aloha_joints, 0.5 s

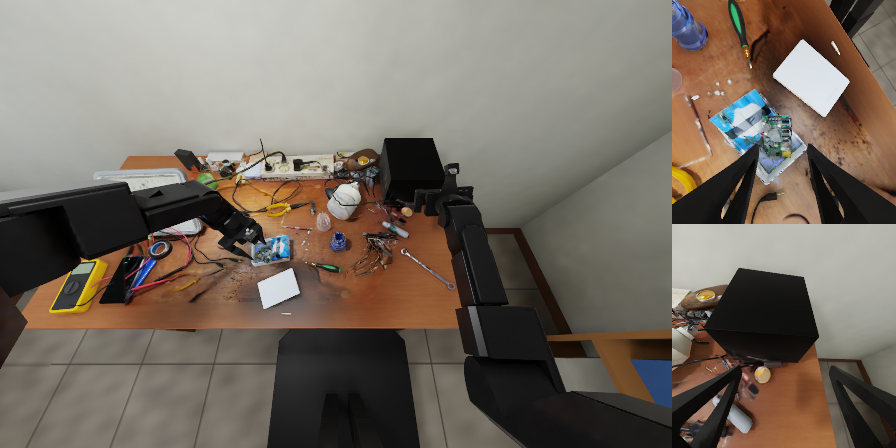R joints -6 7 -1 -87 0 1 35, 613 -268 165, 85 -9 -53, -2 -99 13, 99. L joints 51 -41 -89 65 -21 -57 30, 472 266 72, -25 -40 -88, -86 51 1, 55. Torso joints 0. Base. Camera 219 26 668, 50 0 -87, 0 -100 0
[0.898, -0.718, -1.548, 1.137, -0.362, -0.998, 0.532, 0.55, -0.111, 0.130, -0.017, -1.519, 0.002, 0.010, 0.619, 0.99, 0.000, 0.000, 0.000, 0.000]

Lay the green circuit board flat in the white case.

[0.898, -0.703, -1.555, 1.120, -0.380, -0.955, 0.548, 0.55, -0.111, 0.130, -0.017, -1.519, 0.002, 0.010, 0.619, 0.99, 0.000, 0.000, 0.000, 0.000]
